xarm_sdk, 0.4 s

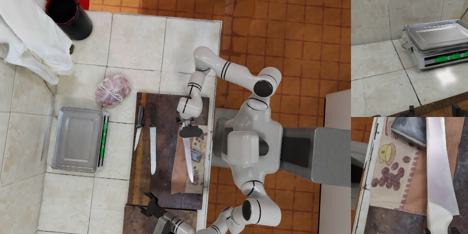R 266 -80 113, -3 12 -99, 98 19 0, 34. L 430 318 185, 78 -23 -58, -28 -96 0, 62. Camera 316 -35 1230, 0 -6 -100, -100 -9 1
right.set_servo_cartesian([266.5, -79.6, 113.5, -179.8, -6.9, 101.1])
right.set_gripper_position(469)
left.set_servo_cartesian([430.1, 318.0, 185.2, 179.9, -54.2, -16.3])
left.set_gripper_position(850)

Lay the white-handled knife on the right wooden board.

right.set_servo_cartesian([329.0, -89.7, 109.6, -180.1, -6.8, 94.2])
right.set_gripper_position(0)
